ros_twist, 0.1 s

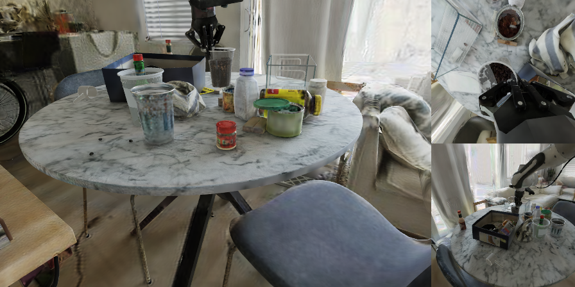R 723 -117 150, 17 0 -99, -89 44 -15, 3. Camera 55 -646 253, 71 55 -44, 60 -80 -3

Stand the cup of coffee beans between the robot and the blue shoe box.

twist: {linear: {x: 0.004, y: 0.000, z: -0.007}, angular: {x: 0.00, y: 0.00, z: 0.00}}
gripper: {position: 0.000}
